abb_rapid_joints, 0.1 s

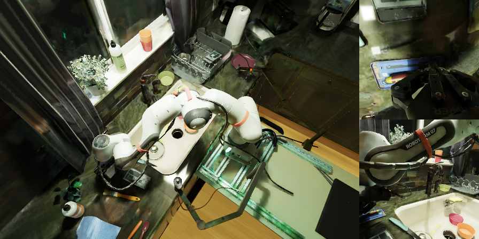R joints 39 51 16 -77 -18 140 55, 628 -499 23, 20 -14 -97, 98 9 19, 4. Camera 652 64 1182, -41 -32 -85, -62 79 0
MoveAbsJ [39.1,50.5,16.4,-77.1,-18.1,140.0,55.4], vmax, fine, tool0;
g_MoveTo 3.6;

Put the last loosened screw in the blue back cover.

MoveAbsJ [39.6,51.4,15.9,-76.2,-19.1,141.0,56.1], vmax, fine, tool0;
g_MoveTo 18.6;
